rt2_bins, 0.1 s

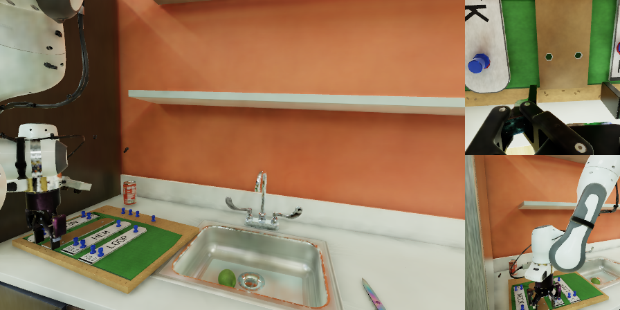R 356 308 146, 0 1 -100, -9 -100 -1, 67. Camera -78 -368 532, 95 28 -16, 29 -96 5

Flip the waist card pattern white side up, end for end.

0 128 128 128 128 128 128 52
